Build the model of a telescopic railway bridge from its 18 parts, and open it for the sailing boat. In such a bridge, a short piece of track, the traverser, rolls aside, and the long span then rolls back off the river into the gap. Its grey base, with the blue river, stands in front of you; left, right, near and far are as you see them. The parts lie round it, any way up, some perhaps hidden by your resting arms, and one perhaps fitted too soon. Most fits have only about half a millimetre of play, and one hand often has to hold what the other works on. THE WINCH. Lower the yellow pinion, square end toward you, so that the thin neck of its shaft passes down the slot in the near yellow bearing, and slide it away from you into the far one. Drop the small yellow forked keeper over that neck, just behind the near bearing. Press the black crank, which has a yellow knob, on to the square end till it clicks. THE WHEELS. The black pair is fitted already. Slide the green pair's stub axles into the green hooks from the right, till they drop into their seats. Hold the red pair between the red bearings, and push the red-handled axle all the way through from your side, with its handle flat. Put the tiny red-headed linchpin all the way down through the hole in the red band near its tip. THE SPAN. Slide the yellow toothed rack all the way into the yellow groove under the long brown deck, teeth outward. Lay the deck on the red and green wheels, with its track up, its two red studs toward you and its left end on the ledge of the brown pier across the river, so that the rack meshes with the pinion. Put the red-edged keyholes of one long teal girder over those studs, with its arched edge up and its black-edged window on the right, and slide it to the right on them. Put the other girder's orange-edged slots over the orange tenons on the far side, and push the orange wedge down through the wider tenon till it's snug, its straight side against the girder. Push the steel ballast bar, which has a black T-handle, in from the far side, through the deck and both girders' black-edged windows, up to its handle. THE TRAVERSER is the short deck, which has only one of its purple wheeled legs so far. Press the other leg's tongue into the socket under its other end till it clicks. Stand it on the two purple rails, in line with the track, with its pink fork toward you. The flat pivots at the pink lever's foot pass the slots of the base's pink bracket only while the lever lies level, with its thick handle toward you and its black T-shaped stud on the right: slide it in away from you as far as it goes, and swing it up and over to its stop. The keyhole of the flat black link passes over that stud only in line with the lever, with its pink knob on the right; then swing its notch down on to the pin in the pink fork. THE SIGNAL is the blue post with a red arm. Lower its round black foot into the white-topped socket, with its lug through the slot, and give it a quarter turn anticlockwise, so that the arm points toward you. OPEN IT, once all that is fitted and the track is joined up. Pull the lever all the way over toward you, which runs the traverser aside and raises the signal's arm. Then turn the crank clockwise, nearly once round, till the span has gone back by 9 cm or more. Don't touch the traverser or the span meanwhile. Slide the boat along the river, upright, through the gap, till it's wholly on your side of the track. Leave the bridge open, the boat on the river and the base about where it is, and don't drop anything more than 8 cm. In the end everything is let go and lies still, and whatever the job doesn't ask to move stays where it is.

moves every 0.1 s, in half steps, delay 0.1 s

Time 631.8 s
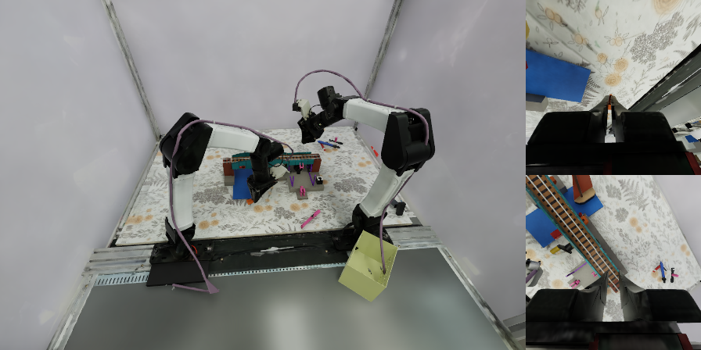C543 R544635446446570547552484584021 L498666396515599497554489417007

R487478417537494484500 L541444530478448476493
R485470416546494484500 L539448528477452478493
R491476440541498485500 L533456520480460480493
R493486444540498481505 L534452524480460480493
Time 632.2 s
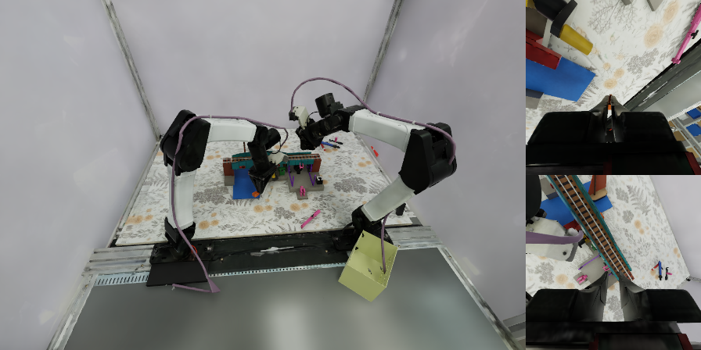C543 R539631431446565554544467584021 L502661401525597494569478431007

R490494447542498478505 L539444528480460477493
R494502458534500479500 L535450527483466480493
R494500455536498476500 L538446533481464479493
R495496459541500474500 L539442534478462476493
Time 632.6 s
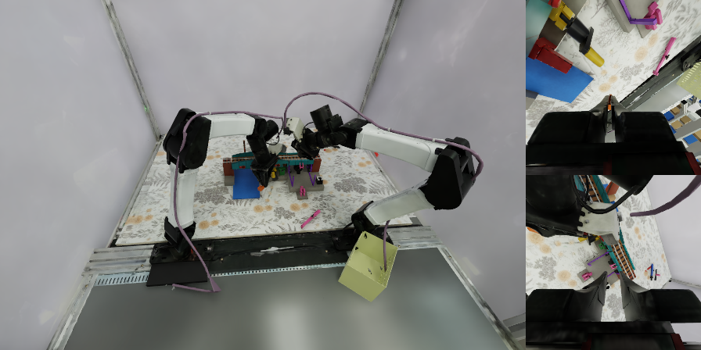C543 R536630421448561560536452580025 L506657405533594493577468444007

R491506452543498466500 L552430547475458471493
R486508446544496461500 L555422555473456467493
R493504462545500460505 L555422553473460467493
R498508472546504458505 L552424547474464469493
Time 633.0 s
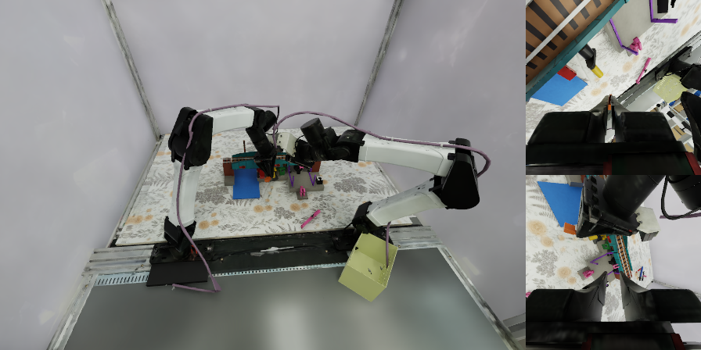C543 R530631410451558565518434573026 L513650414546589492581455463007

R500510479545506457500 L541436530477472475493
R497512482545506454500 L531446519481480479493
R495510485543504453500 L518458507486486485493
R493506486543504453500 L512464505489492488493
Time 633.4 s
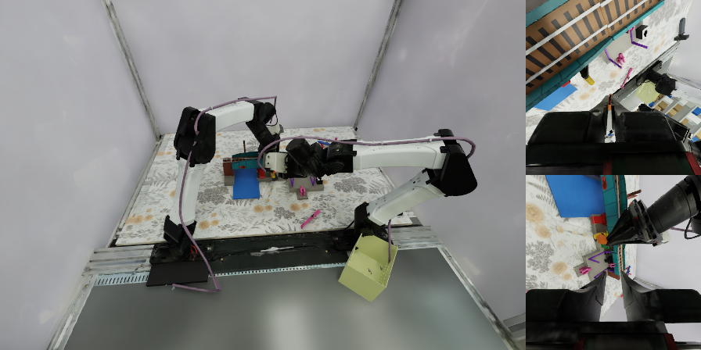C543 R526633404460555573499420560030 L518645418553584491580446475007

R492502491543504453500 L509470505493494489493
R488496492543504456500 L506472505495496490493
R481490497543504456500 L505474504497496492493
R479488500542504457500 L505474504497496492493
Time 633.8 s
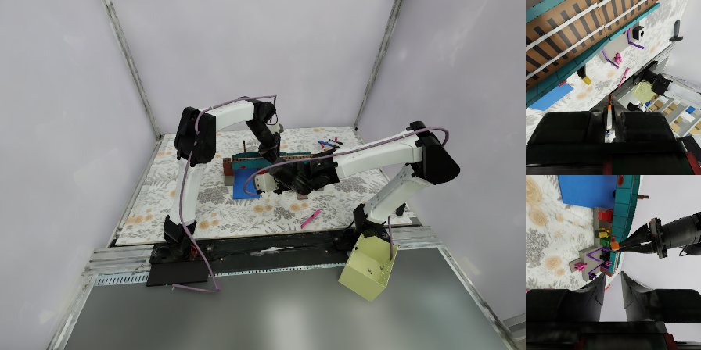C543 R522638401470552580477415547030 L518644418555583490580445477007

R478490505542504454500 L503478505498496493493
R482492506539504454500 L503482503
R489488507533506465500 L502490501
R495484509530506471500 L501494498
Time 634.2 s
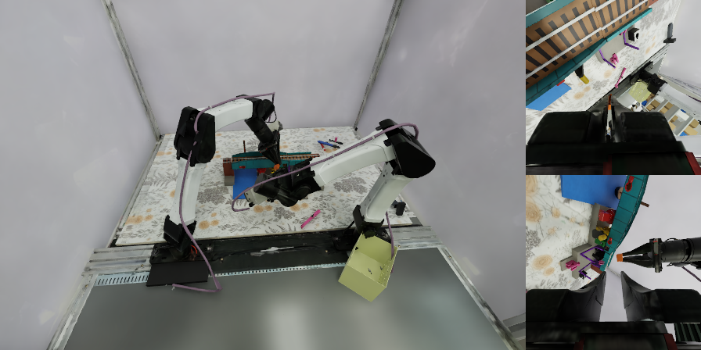C543 R516641401479547586458416535030 L519642419557582490579442479007

R500482513528506477500 L501496498
R500482513526506475500
R498484511524506478500
R498484514520506486500
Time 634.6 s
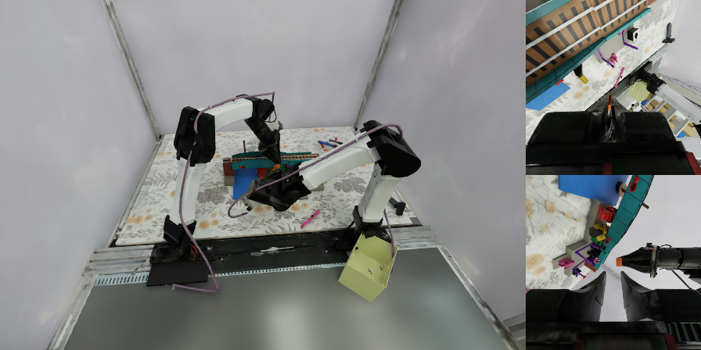C543 R515642402485542589450419530030 L519641418557581490579442479007

R504484517518506492500
R507484519515506495500
R507484516514506496500
R510486513514506496500
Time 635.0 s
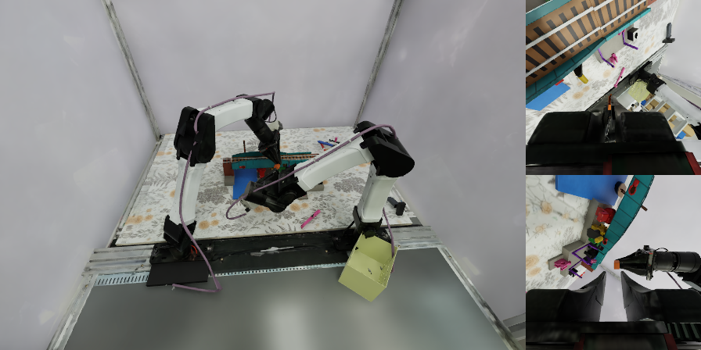C543 R513641403485541590448419528030 L519641418557581490579442479007

R511488509514506496500
R512486508513504498500
R513488506513506498500
R515488507511506496500
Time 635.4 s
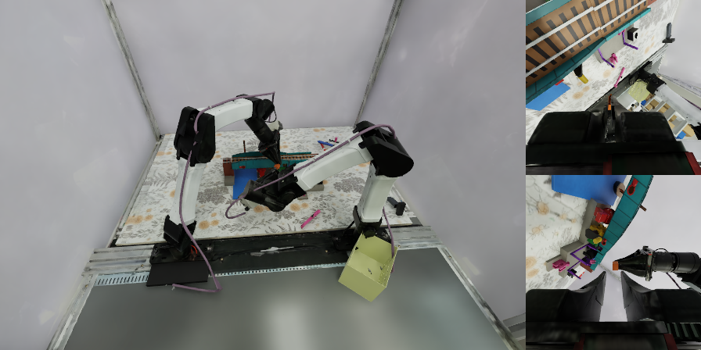C543 R513641404485540590448419527030 L519641418557581490579442479007

R516492506511506496500
R515496505507504495500
R511500502505502497500
R507502501
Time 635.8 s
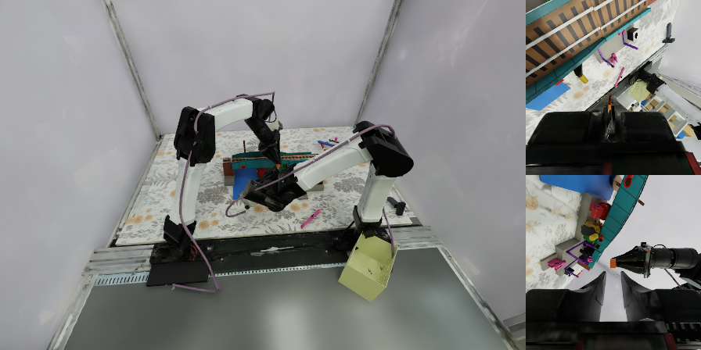C543 R514640404487536592448418525030 L519641418557581490579442479007

R504502501
hold
hold
hold
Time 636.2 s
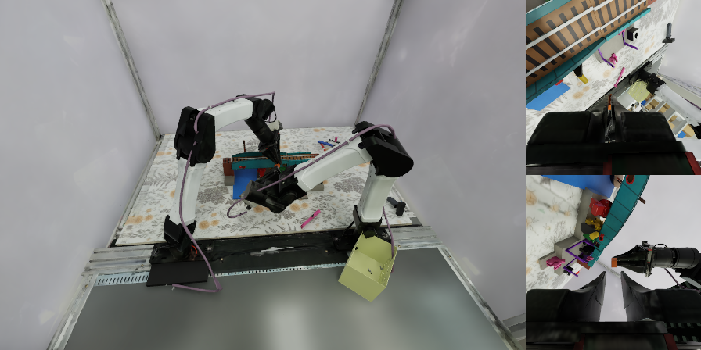C543 R515640404488535593447419524030 L519641418557581490579442479007

hold
R499502504
R498502509
R497504513
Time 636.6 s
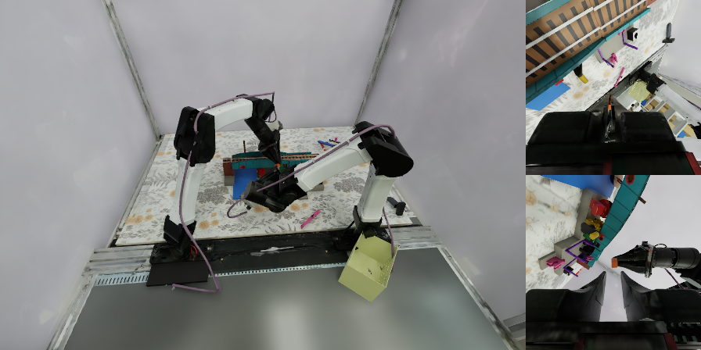C543 R515640405488535593447419524030 L519641418557581490579442479007

R494504516
R493504515
R490506515
R489506509
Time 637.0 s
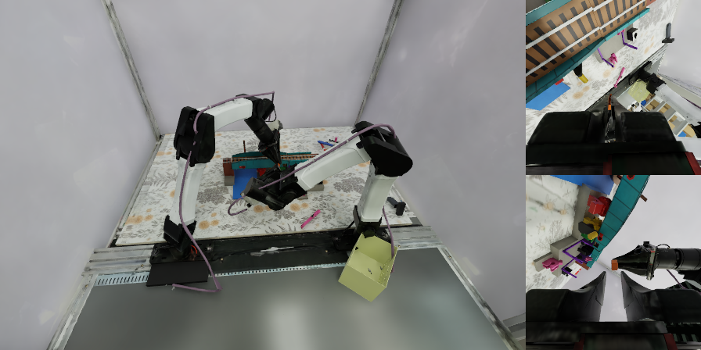C543 R515640408489534593447418524030 L519641418557581490579442479007

R489508504
R490508499494496500500
R491510498494496500500
R491510498494496500500
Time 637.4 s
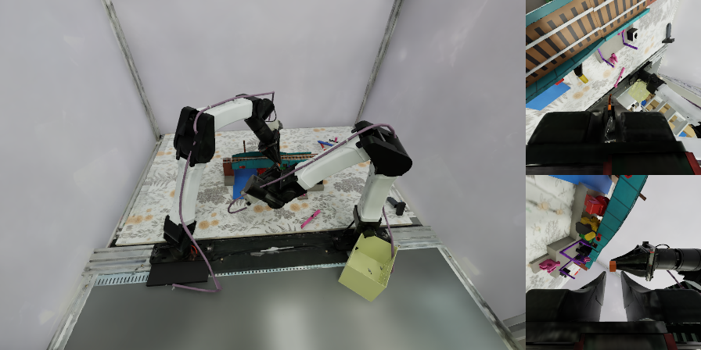C543 R515640409489533594447418523030 L519641419557581490579442479007

R491510498494496500500
R493510499494496500500
R494508498
R496506499
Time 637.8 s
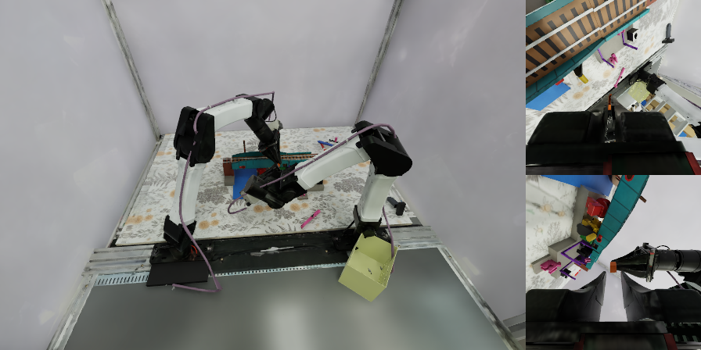C543 R514640408488535593447418524030 L519641419557581490579442479007

R498504499
hold
hold
R499502504
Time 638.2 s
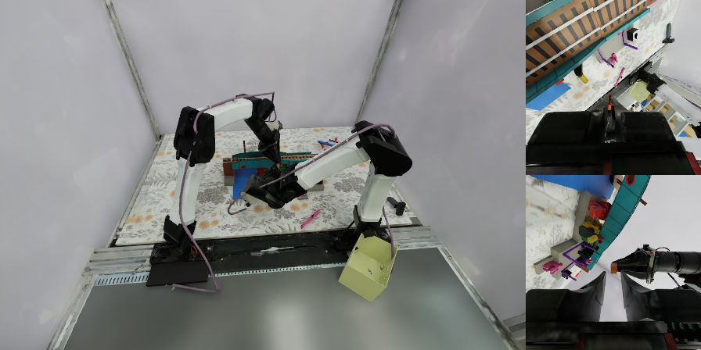C543 R514641408487536592447419525030 L519641419557581490579442479007

R499504507
R498504511
R501508514
R499506510
R500504506
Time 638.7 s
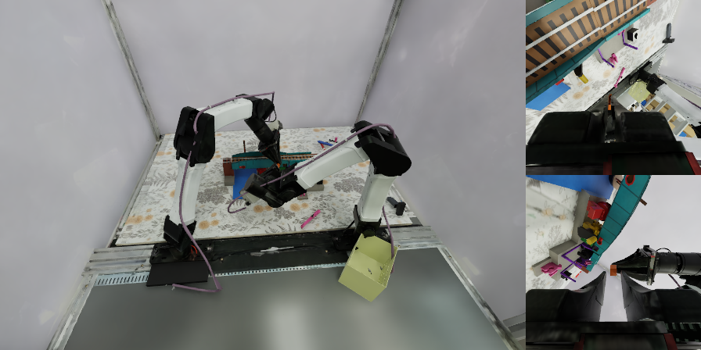C543 R514641410488536593448419525030 L519641419557581490579442479007

hold
hold
hold
hold
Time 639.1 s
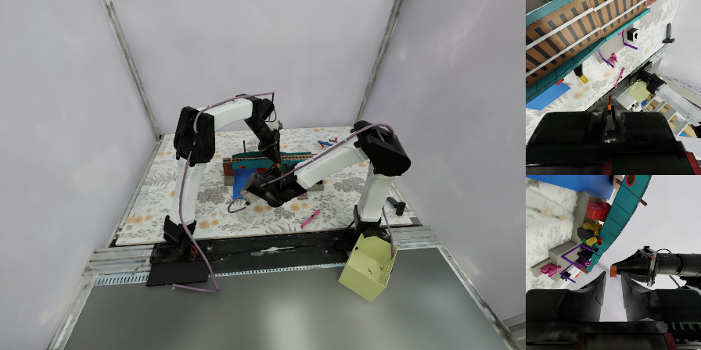C543 R514642410487536593447419524030 L519641419557581490579442479007

R500502503
R502502504
R502502504
hold
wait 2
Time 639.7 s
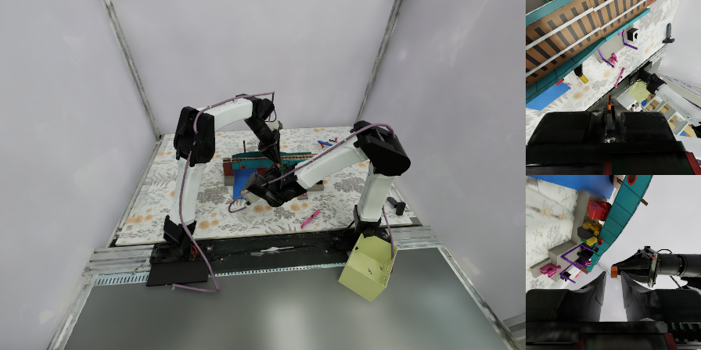C543 R514642411488536593447419524030 L519641419557581490579442479007

hold
R500500500500500500471
R500500500500500500471
R500500500500500500481
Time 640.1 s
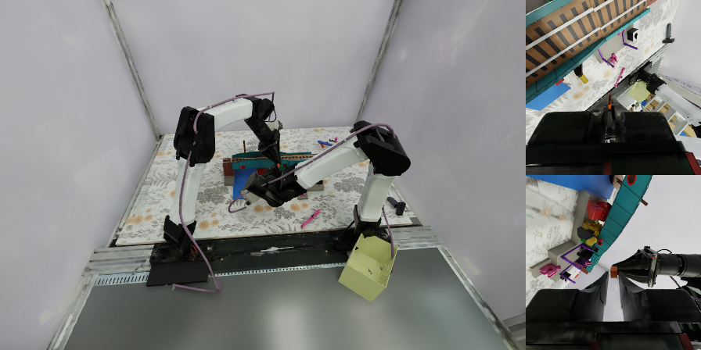C543 R514642411488536593447419524012 L519641419557581490579442479007

R500502500500500500489
R500502500500500500489
R500502500500500500489
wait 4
L500500500500500500515
L500500500500500500515
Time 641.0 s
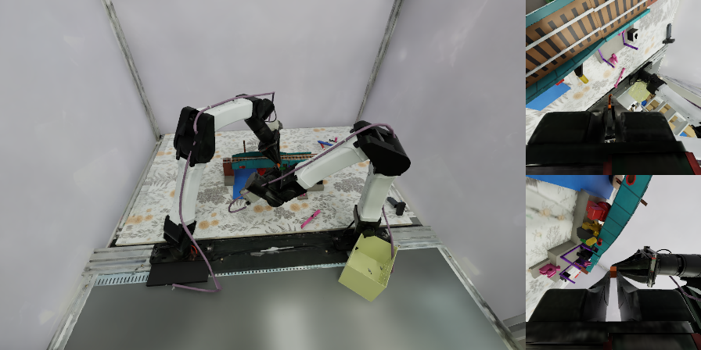C543 R514642411487536593447419524012 L519641419557582491579442479007

L500498500500500500513
hold
R500494500
R500494500
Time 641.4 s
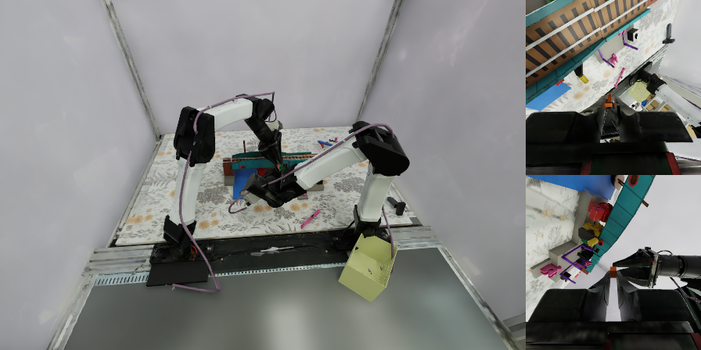C543 R514642411488536593447419524012 L519641419557582490579442479021

R500494500
R500494500
R500494500
R500494500
R500494500
R500494500
R500494500
R500496500
R500496500
R500496500
R500496500
R500496500
R500496500
R500496500
R500496500
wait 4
L496494502
L492488501
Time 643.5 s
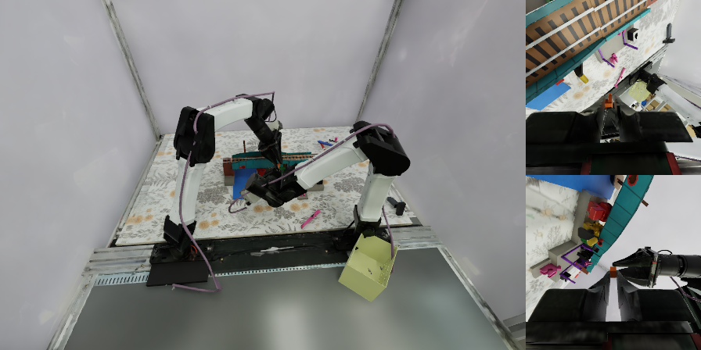C543 R514642411488536593447419524012 L519641419557582491579442479021

L480474504
L469462505498500499500
L454466516493496496500
L441478523488494495500
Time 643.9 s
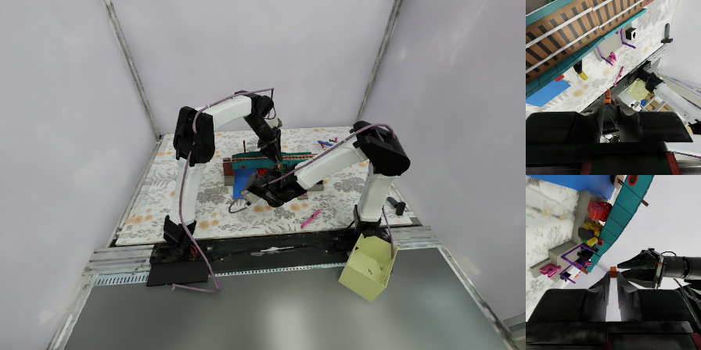C543 R514642411488536593447419524012 L517637420557581491579442480021

L427496530481490494500
L419508536478490495500
L437514528481492494500
R499498502499502504490 L439522532480492493500
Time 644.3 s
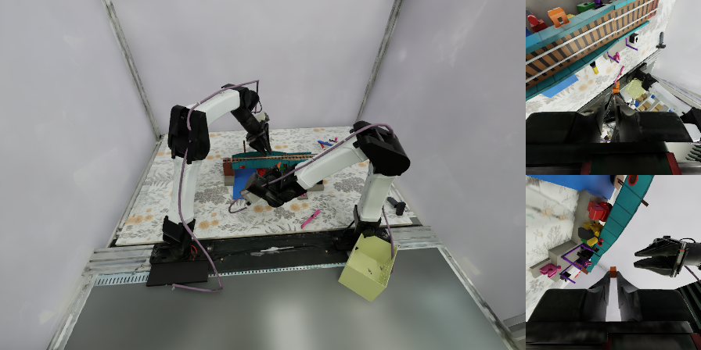C543 R514642411488536593447419524012 L505634426560580492579439491021

R498496506496504507490 L437530530478492492500
R498496509495506512490 L431530538477488490500
R495494515492510522490 L420532544479486490500
R496496520490514531490 L418532543482484487500
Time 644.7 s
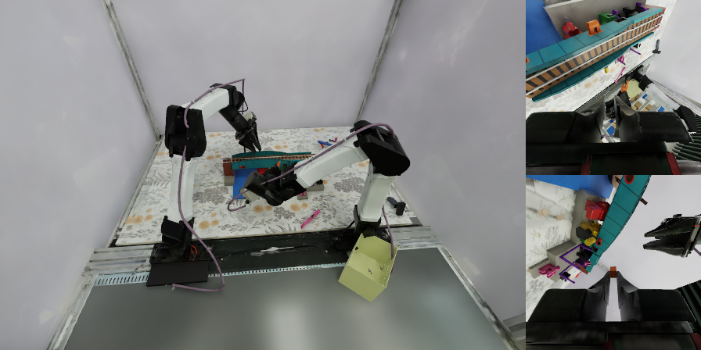C543 R514641412489536593450417526012 L494636433563577491578437502021

R496500517488512532490 L436528532485490487500
R493500520486514538490 L445530527486492488500
R492502522482516543490 L451536524486494488500
R489498528481518550490 L462534517488496490500
